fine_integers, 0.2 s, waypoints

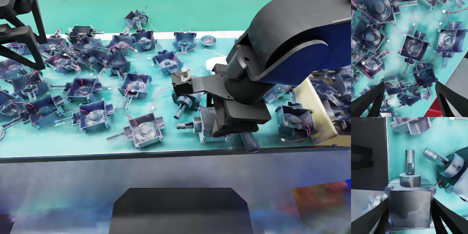R 369 -51 51, -2 23 -97, 100 7 -1, 59. L 470 277 130, 0 -1 -100, -94 -34 0, 75. Base. Camera 219 27 316, 51 -1 -86, 0 -100 0
36870,-5107,5053,-20190,-21654,-2234,5910,47031,27722,12980,25680,-18019,121,7548,0,0,0

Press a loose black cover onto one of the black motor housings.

36752,-5014,5869,-20218,-21643,-2201,4900,47018,27673,12903,25576,-18064,-38,7585,4,-3,-6
